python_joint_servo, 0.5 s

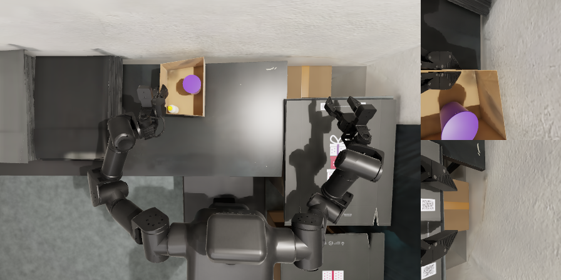R joints 0 -29 -30 -127 -11 85 30, 477 -479 128, 71 0 -71, 1 -100 0, 81. L joints -21 52 -10 -114 104 62 60, 523 285 134, 62 -1 -79, -2 -100 0, 3. Camera 374 39 1149, -8 3 -100, 0 -100 -3
right.servo_j([-0.005, -0.499, -0.527, -2.214, -0.197, 1.481, 0.517])
right.gripper.move(0.081)
left.servo_j([-0.373, 0.902, -0.176, -1.986, 1.824, 1.084, 1.053])
left.gripper.move(0.003)

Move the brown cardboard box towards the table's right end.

right.gripper.move(0.080)
left.servo_j([-0.485, 0.740, -0.333, -1.989, 1.846, 1.081, 1.219])
left.gripper.move(0.000)
